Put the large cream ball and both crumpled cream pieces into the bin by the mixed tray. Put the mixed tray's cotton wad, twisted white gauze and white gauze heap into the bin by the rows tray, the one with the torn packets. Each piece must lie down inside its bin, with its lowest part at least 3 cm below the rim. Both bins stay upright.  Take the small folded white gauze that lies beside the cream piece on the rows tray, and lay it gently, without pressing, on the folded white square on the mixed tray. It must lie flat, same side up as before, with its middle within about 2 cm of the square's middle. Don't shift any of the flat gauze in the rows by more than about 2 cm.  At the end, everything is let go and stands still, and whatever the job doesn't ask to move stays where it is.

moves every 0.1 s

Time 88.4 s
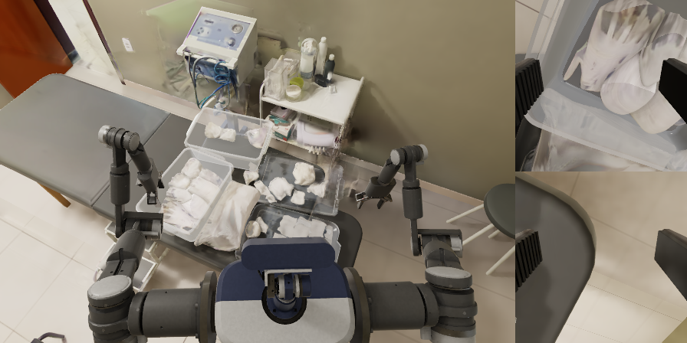C556 R611797394498600496600502501075e637763341 L402764390497600500497500600074e386746351

L515506499499504500500e509503501
L555518495497515500500e534511504
L597529485494526499500e561517505
L620529474494532498500e576518502
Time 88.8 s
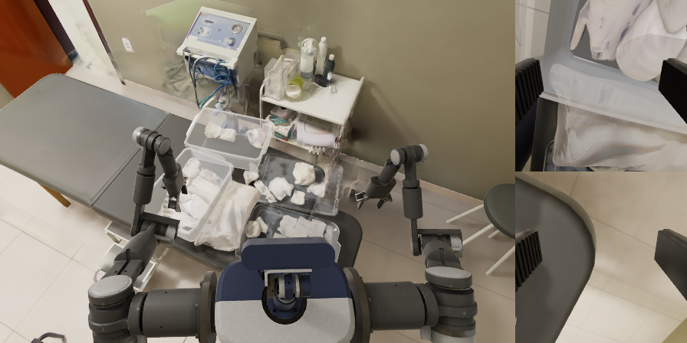C556 R611797394498600496600502501075e637763341 L428773386496600494522507597074e399750353

L612521468496530497500e573513497
L576510474498520497500e551507496
L534502488500509498500e523503498
L509499498
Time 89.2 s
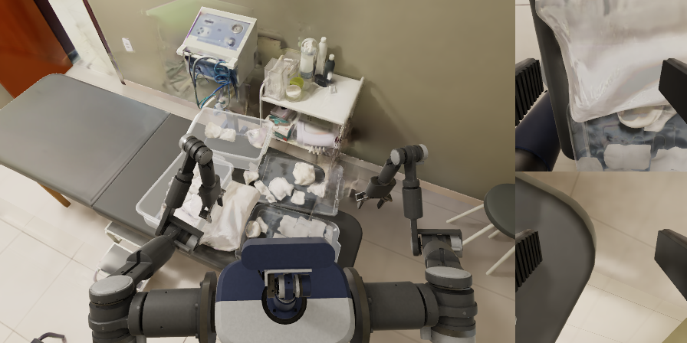C556 R611797394498600496600502501075e637763341 L454778378497600491546509589074e418753352

L502499500
L502498501
L502498501
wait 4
L504502500500501501500e502499501
L513505501501505502500e505498501
L525510501503510503500e509497502
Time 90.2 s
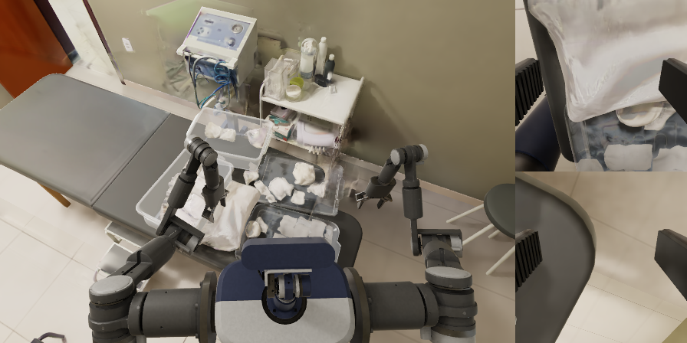C556 R611797394498600496600502501075e637763341 L458779379495600494550508586074e419753353

L536515499505514504500e513496503
L543520495506517506500e517495503
L546524492506519506500e520494503
L547526488507521506500e521494502
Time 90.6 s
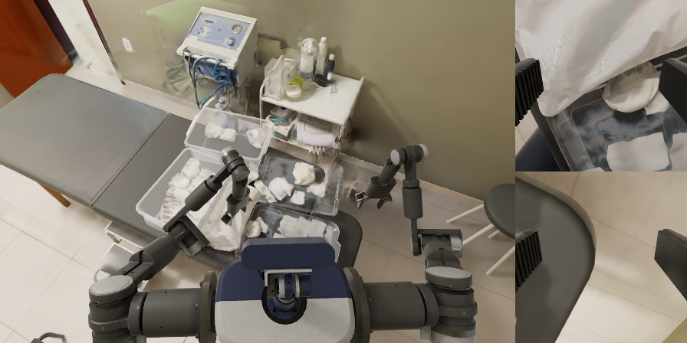C556 R611797394498600496600502501075e637763341 L476788378487599505570505571074e426750354

L544527485507520506500e521494501
L538527484506518506500e520494500
L530524485505516505500e517495500
L522519488504512504500e513496499
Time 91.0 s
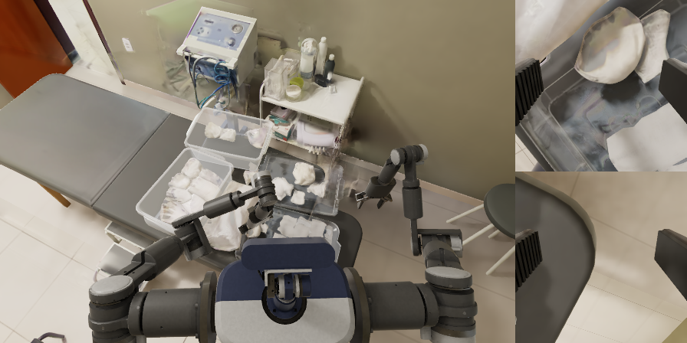C556 R611797394498600496600502501075e637763341 L492799373483597517585506552074e433748354

L513512492502507502500e509497499
L505504497501503501500e503499500
hold
hold
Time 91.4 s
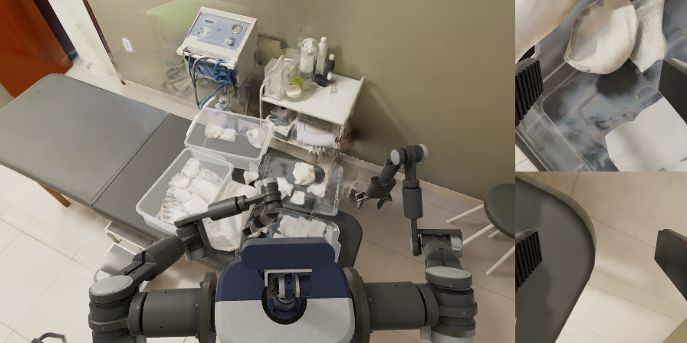C556 R611797394498600496600502501075e637763341 L494801371482596519587506549074e435748354

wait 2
L499505502
L498511504
L497513504
L496513504e491497504
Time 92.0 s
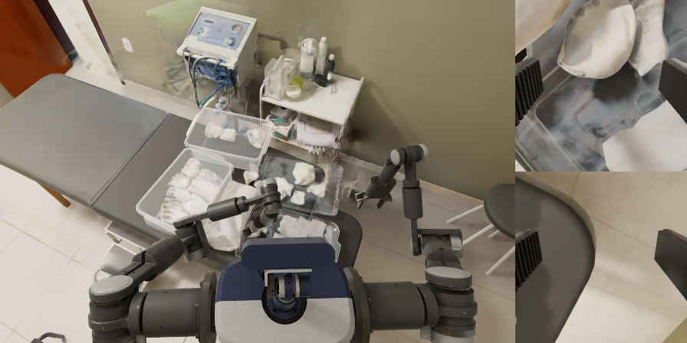C556 R611797394498600496600502501075e637763341 L494805372483597519588506548074e434749354

L496513505e490496505
L495510507
L497511502
L498513499
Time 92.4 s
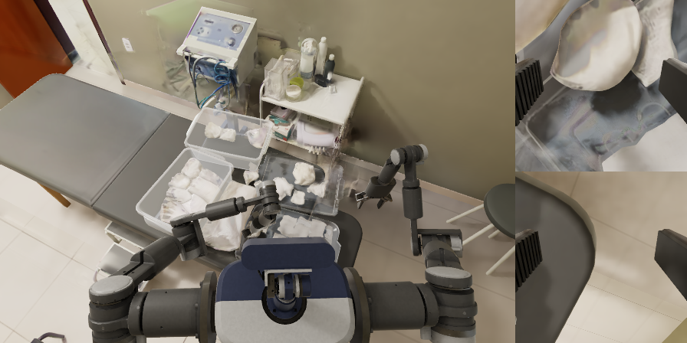C556 R611797394498600496600502501075e637763341 L493809374483596520587506548074e431749355

L497514498
L498515497
L498511498
L499505498499500500460
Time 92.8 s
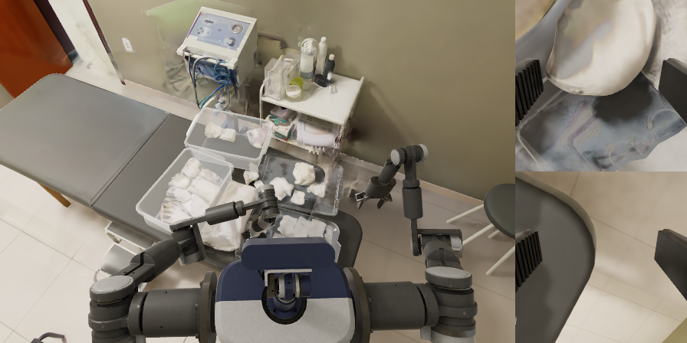C556 R611797394498600496600502501075e637763341 L492814373482596519587506548069e430752352

L500501499500500500460
L500500500500500500460
L500500500500500500460
L500500500500500500468
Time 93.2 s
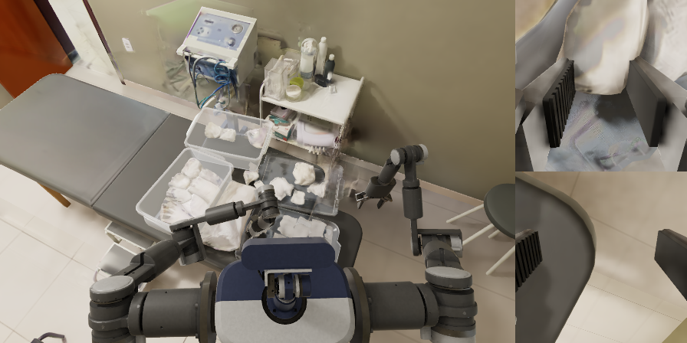C556 R611797394498600496600502501075e637763341 L492814373482596519588507548032e431752353

L500500500500500500468
L500501500500500500468
L509482508501502500490
L518463516502504500490
L518457526505508501490
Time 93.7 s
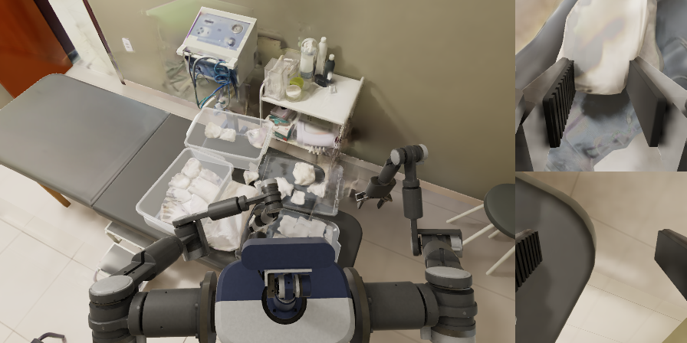C556 R611797394498600496600502501075e637763341 L496806378483596522590506544032e434746355

L514457532508512501490e507461521
L507459537508512501490e498461521
L502460542509513502490
L500463541508512502490
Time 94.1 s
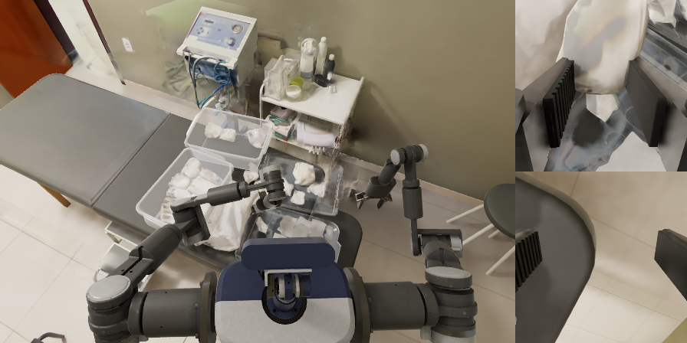C556 R611797394498600496600502501075e637763341 L499789393486592535597505526032e434732363

L498464543508512502490
L496465543508512501490
L495466543508512501490
L494467545508512502490
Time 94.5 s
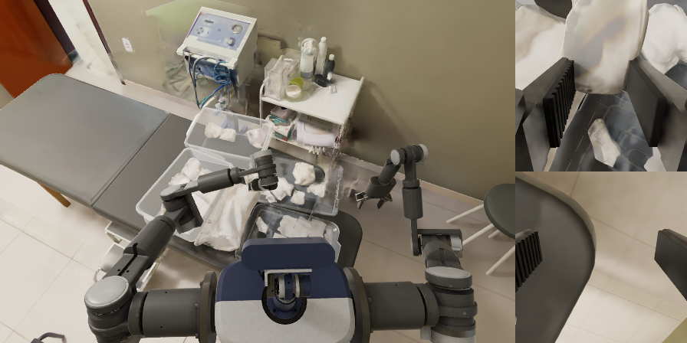C556 R611797394498600496600502501075e637763341 L498775411492588548600506506032e427721368

L493469545508512502490e483489505
L492469545508512502490e482494504
L493472543507511501490
L495482526504506500490
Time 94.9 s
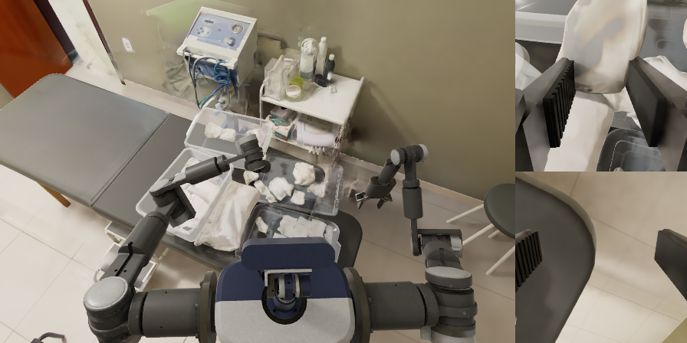C556 R611797394498600496600502501075e637763341 L495763428499582557599508489032e421717370

L496495507
L499499501
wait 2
L501501503e501500500
L501505512e500501500
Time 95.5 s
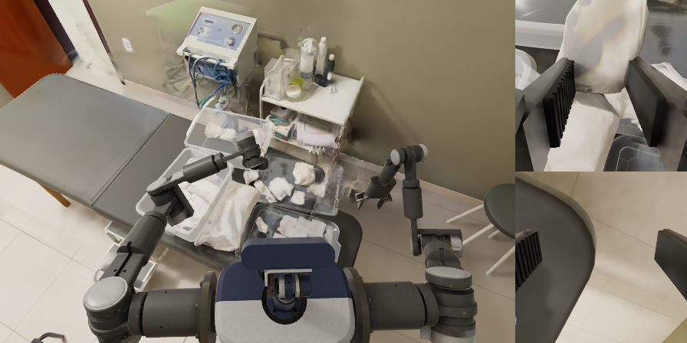C556 R611797394498600496600502501075e637763341 L494763431499582557599509489032e419716370

L500509524500500498490e498502500
L498513536e496502500
L495517545499500498490e496502500
L489521554499500497490e494503499
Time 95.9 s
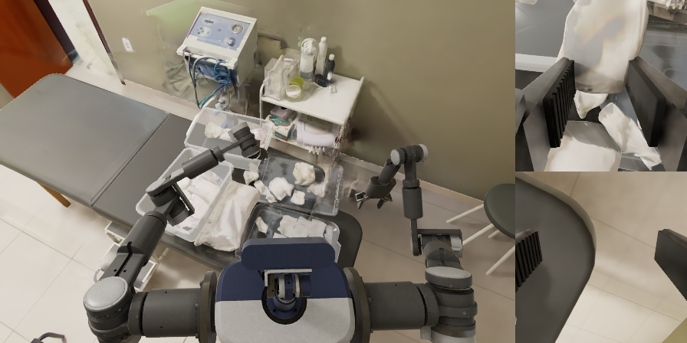C556 R611797394498600496600502501075e637763341 L494769447503582557599505487032e418717370

L481526559501499497490e493504499
L472530562501499497490e492505499
L464533562501499498490e493505499
L456535558502498499490e493504499
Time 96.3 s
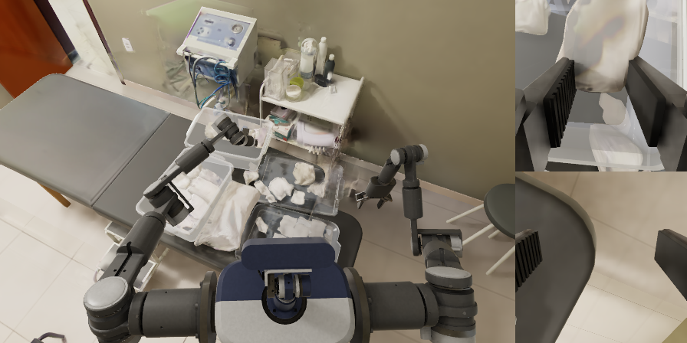C556 R611797394498600496600502501075e637763341 L482781473507580560599502487032e416718369

L450537553503498500490e493505499
L444539546503498501490e493505499
L443538538503498501490e493504499
L444536529502498502490e494504499
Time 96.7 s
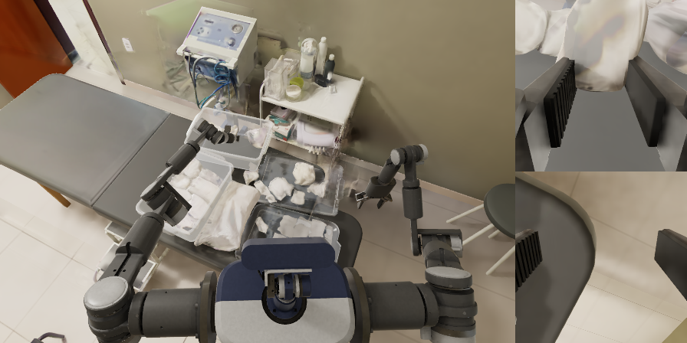C556 R611797394498600496600502501075e637763341 L460796492505576565599504488032e413720369

L449532521502498502490e496503499
L458527514502498502490e497502499
L468520509501499502490e498502499
L481512504e500501500
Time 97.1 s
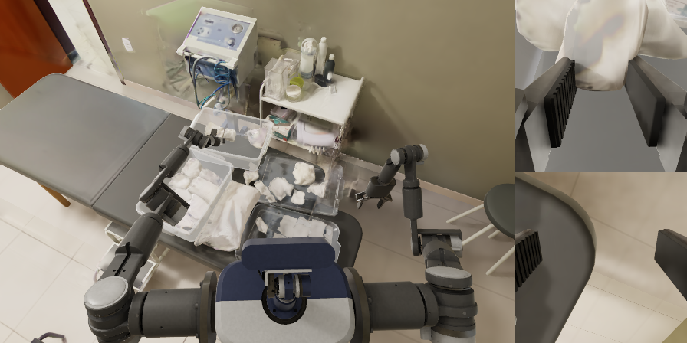C556 R611797394498600496600502501075e637763341 L443806497502575566599507490032e411721368

L494505500e500500500
hold
hold
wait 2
L500500501501499501525
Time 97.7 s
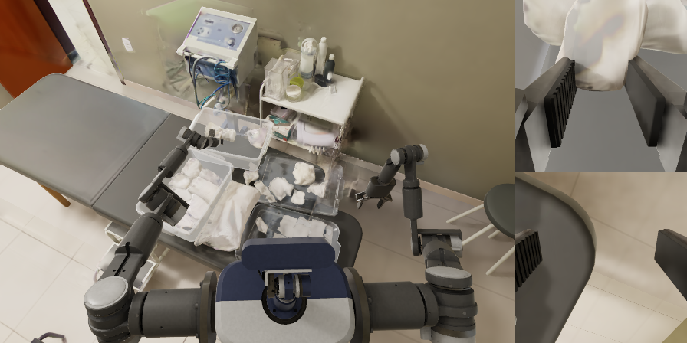C556 R611797394498600496600502501075e637763341 L442807497501575566599507491032e411721368

L500500500500500501525
L501500500500501500523
L500499501501499500507
hold
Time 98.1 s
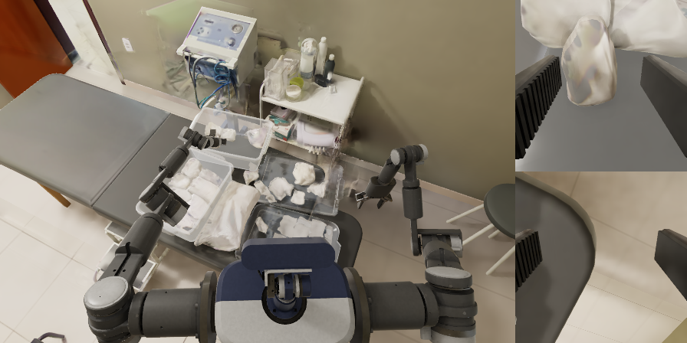C556 R611797394498600496600502501075e637763341 L443807497501574567599507491055e411721368

hold
hold
L502482490
L504464479499499500500
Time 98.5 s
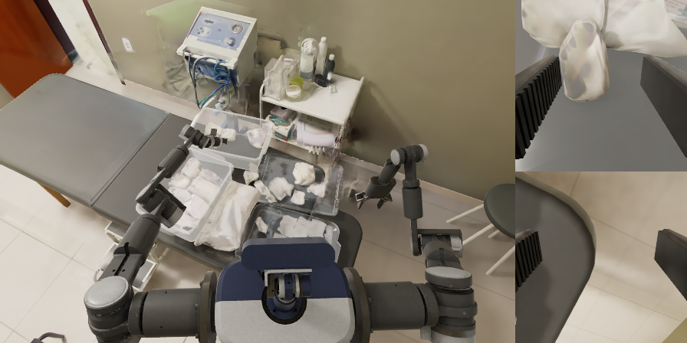C556 R611797394498600496600502501075e637763341 L444801494501575566599507491055e407722368

L509462474499499500500
L516465473499498500500e480488502
L524467472499498501507e492485504
L526467473499499502507
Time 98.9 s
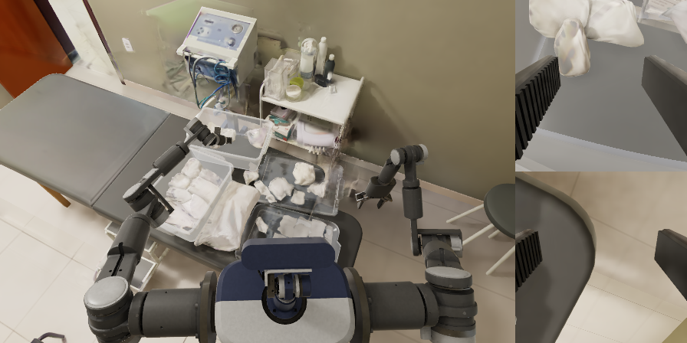C556 R611797394498600496600502501075e637763341 L452788482498577564600507495058e400720368

L530469473499499500509
L530470473499498500506
L532470473499498500507
L533470472498498499505
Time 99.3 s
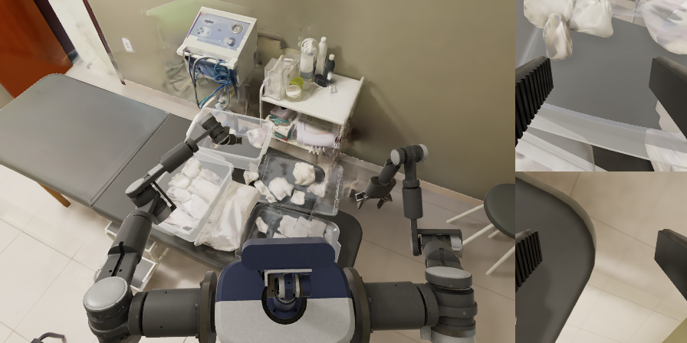C556 R611797394498600496600502501075e637763341 L463776470496579561600507499065e404716369

L534470473498498499507e523494503
L533470473499498500505e526494502
L536472471499498499507
L535471472499498500505
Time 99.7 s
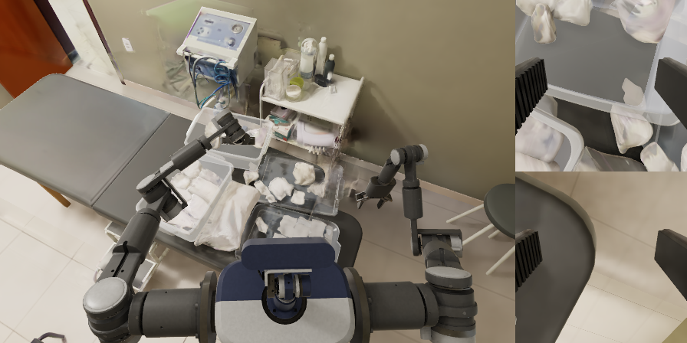C556 R611797394498600496600502501075e637763341 L477764459493581558600506503071e413712371

L521482485
L508493497
hold
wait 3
L526529489497500497500e515512497
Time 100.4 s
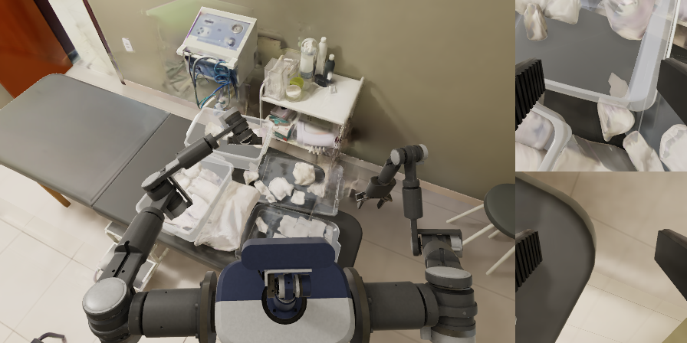C556 R611797394498600496600502501075e637763341 L483763456494581558600505503072e419711371

L582590459491500490500e547537487
L568574462492501492500e538531489
L576579444490502492500e544533482
L580578442490500490500e547532479
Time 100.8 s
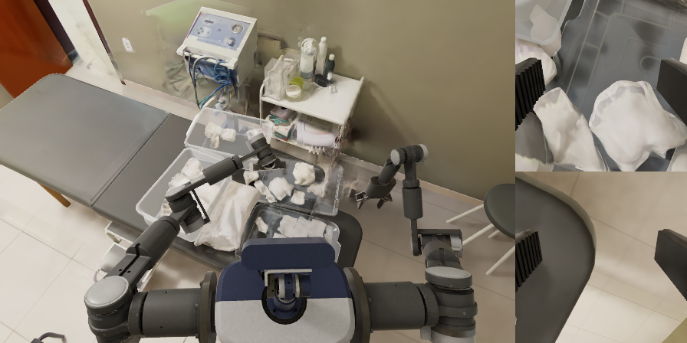C556 R611797394498600496600502501075e637763341 L514796439506587548600491504072e434722366

L546544460494502496500e528519486
L512508488
hold
hold
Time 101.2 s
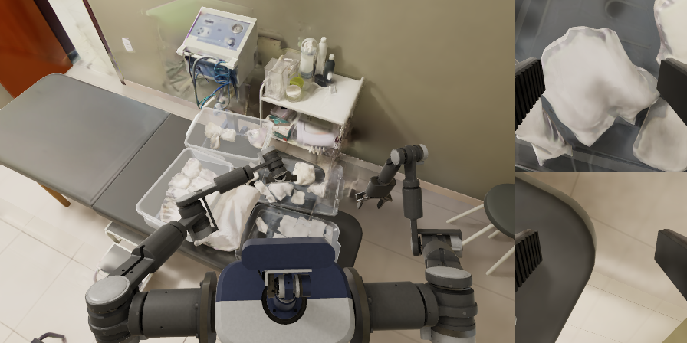C556 R611797394498600496600502501075e637763341 L522803432509589545599489502072e440727363

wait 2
L501506500
L501512500
L500515499
L500515499
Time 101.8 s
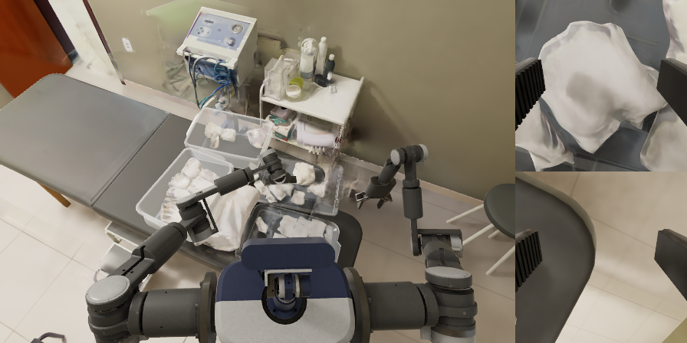C556 R611797394498600496600502501075e637763341 L522807433508589545599489503072e441729363

L501515499
L501509499
L500509499
L500513500
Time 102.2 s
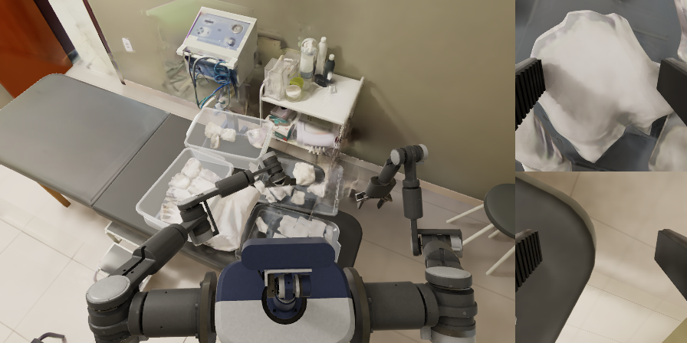C556 R611797394498600496600502501075e637763341 L522812433508589545599489503072e441730362

L500515500
L500512500
L500507500499500500460
L500502500499500500460
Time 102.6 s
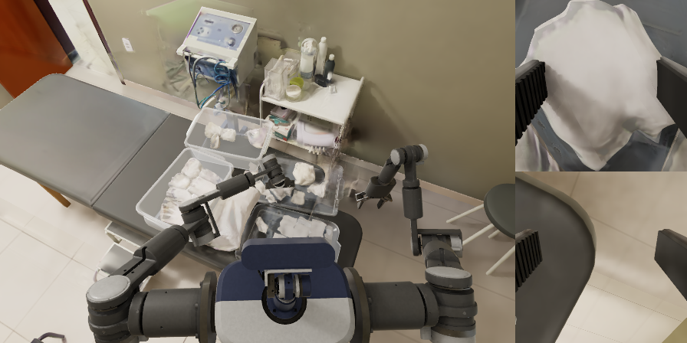C556 R611797394498600496600502501075e637763341 L522815433509589545599489503061e442732361

L500500500500500500460
L500501499500500500460
L500501499500500500460
L500501499500500500460
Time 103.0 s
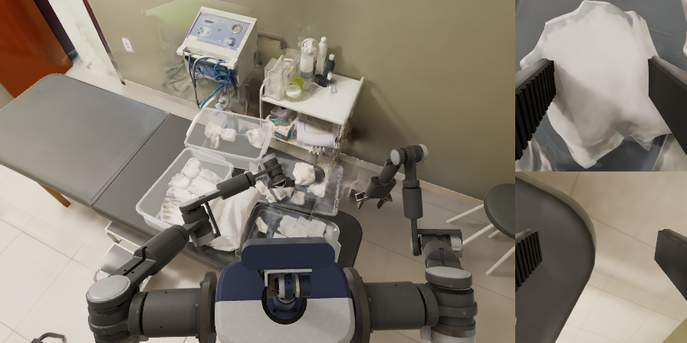C556 R611797394498600496600502501075e637763341 L523815433509588546599488502056e442731361

hold
L489482497
L478462495
L467458499501501498460
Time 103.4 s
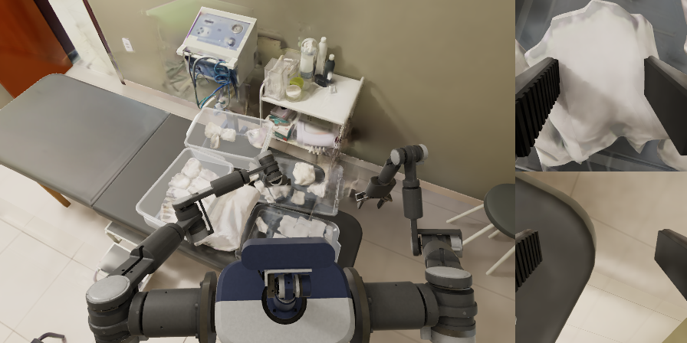C556 R611797394498600496600502501075e637763341 L517806431509589545599488502052e434730363

L461462501502502497460
L454467502502501498460
L454468502501501498490
L454469502501501498490e453508498
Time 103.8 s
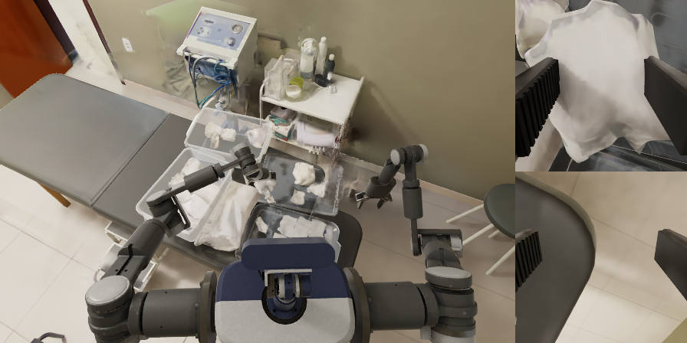C556 R611797394498600496600502501075e637763341 L500791430514588546599485499052e413729366

L453470502502501498490e455511494
L455472499501501497490
L454471500501501497490
L452472501501501498490
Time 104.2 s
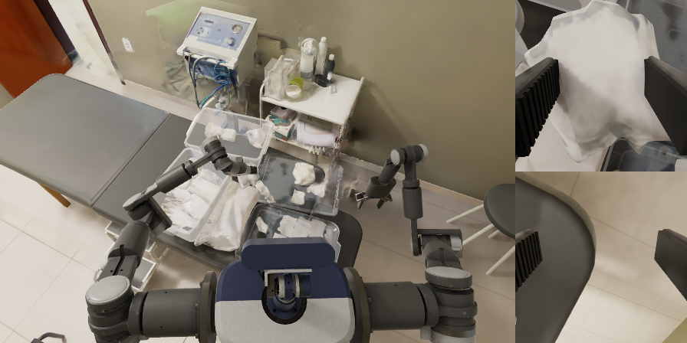C556 R611797394498600496600502501075e637763341 L482779429518587547598481497051e394730363

L452472502501501498490e458498490
L453471502501500498490e460498488
L453471501501500497490
L453471501501501498490
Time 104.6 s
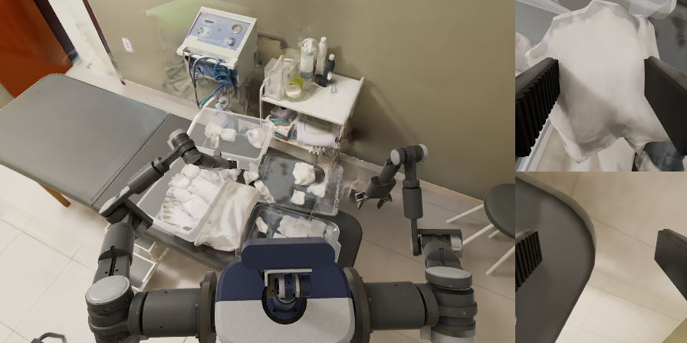C556 R611797394498600496600502501075e637763341 L463767428523585547597477494051e378728359

L451471502501500498490
L470482502
L489495502
hold
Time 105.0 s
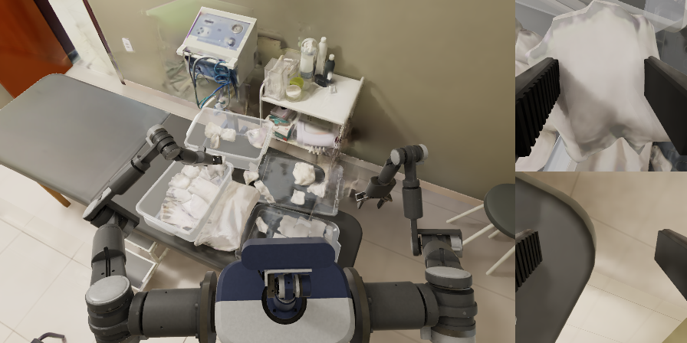C556 R611797394498600496600502501075e637763341 L452761428523585548597476495051e367725354

hold
L488515495498498502490e492502495
L455552479491493506490e474506482
L419588457483487511490e456508468
L399602438480484515490e449505460
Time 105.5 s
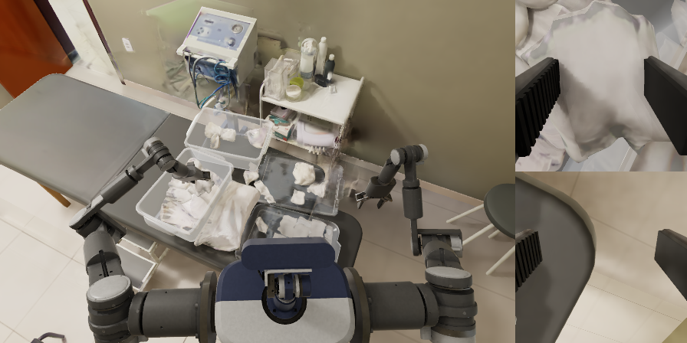C556 R611797394498600496600502501075e637763341 L431785415509593536598486511051e358727347

L403589432481486515490e454500461
L431557448486491511490e469498472
L469523476494496505460e487498488
L493505495499499501460
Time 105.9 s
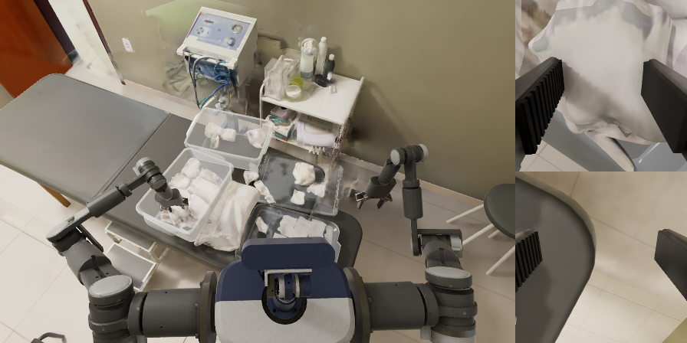C556 R611797394498600496600502501075e637763341 L408805398494598520597501523048e347726337

L500501499500500500460
L500500500500500500460
hold
hold
L500500500500500500525
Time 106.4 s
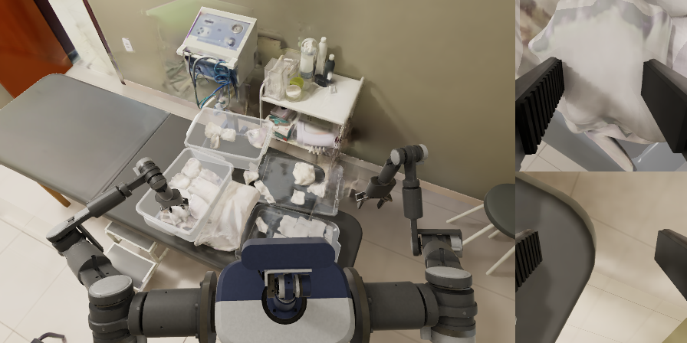C556 R611797394498600496600502501075e637763341 L408805398494598520597501523048e346726337

L500500500500500500525
L500500500500500500523
L500500500500500500508
hold
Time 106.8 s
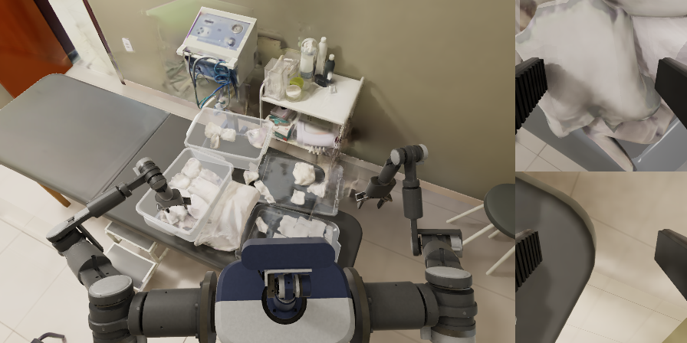C556 R611797394498600496600502501075e637763341 L408805398494598520597501523070e347726337

hold
hold
L501480510
L503460521500500501500
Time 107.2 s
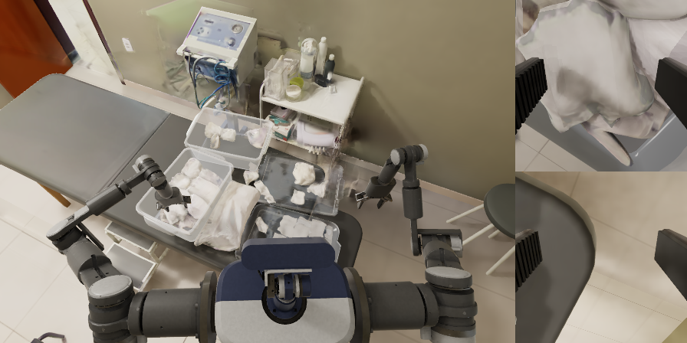C556 R611797394498600496600502501075e637763341 L409800399494598519597502523070e349725339

L518455525500499502500
L531457522499498502500e541495536
L542462519499499502496e550500537
L548466516499499502500
